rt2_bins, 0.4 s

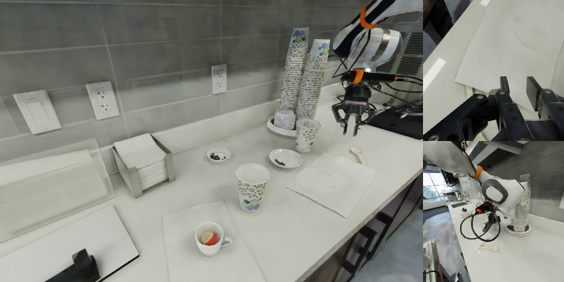R 405 -230 116, -25 58 -78, 92 38 -2, 26. Camera 231 544 447, 67 -56 -48, -66 -75 -3

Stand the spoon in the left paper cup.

0 121 91 115 144 129 143 181
